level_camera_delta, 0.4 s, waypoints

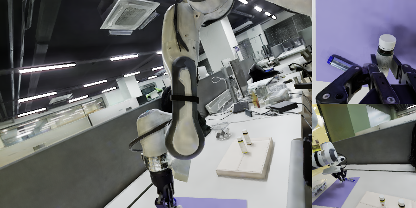R -105 376 504, -17 98 6, -35 0 -94, 23. Camera 425, -2 5 100, 92 39 0

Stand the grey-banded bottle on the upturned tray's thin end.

R623467548480493441477
